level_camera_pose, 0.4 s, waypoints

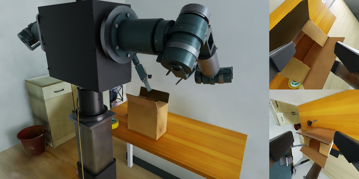R 249 325 1104, -45 82 34, 66 57 -49, 80. L 89 376 1045, 42 85 -32, -5 -33 -94, 80. Base. Camera 685, 0 34 94, 100 0 0
R562581526455582534566557451080 L522594511542585468495467406080 B500500500

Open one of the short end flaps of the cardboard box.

L526596508544583467536450421080
